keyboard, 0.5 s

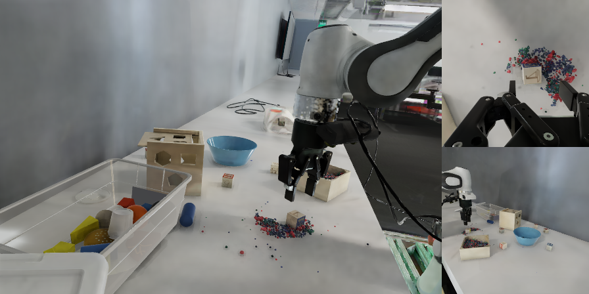R 199 284 605, 0 100 0, -83 0 -56, 61. Camera 363, 3 30 95, 100 -9 0

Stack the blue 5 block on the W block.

> f45 s1 q3 x1
